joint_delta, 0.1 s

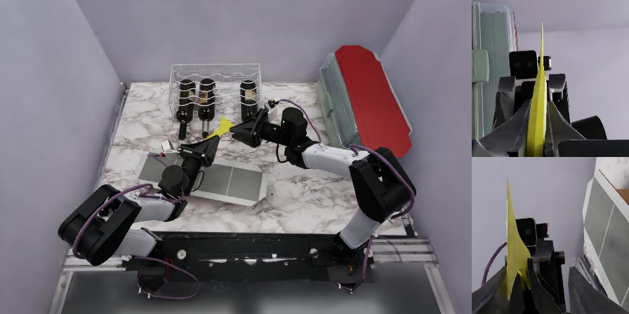R joints 30 100 54 39 -34 78, 348 38 209, 44 89 -10, 8 -15 -98, 38. L joints -34 81 14 77 -14 -92, 314 107 213, 93 -33 15, -12 12 99, 7. Camera -110 43 852, 49 -1 -87, -1 -100 0

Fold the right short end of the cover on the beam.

R461420423508440498501 L498494501498487501493
